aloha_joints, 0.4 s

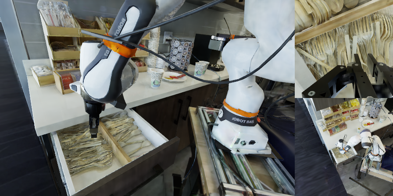R joints 37 28 -22 -130 29 160 -35, 537 110 -37, 8 2 -100, -43 90 -2, 19. Camera 301 515 361, 9 -89 -46, -98 -15 9
[0.640, 0.492, -0.383, -2.263, 0.507, 2.790, -0.613, 0.21]

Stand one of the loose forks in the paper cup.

[0.633, 0.521, -0.380, -2.237, 0.503, 2.776, -0.598, 0.21]
